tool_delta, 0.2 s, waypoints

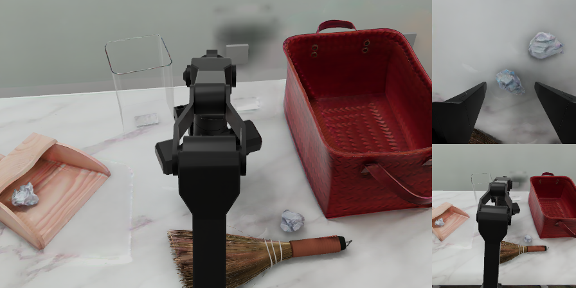R -16 720 720, -6 99 13, 93 0 37, 69. Camera 762, 0 67 74, 100 0 0

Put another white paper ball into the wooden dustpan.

R499500513500500500499
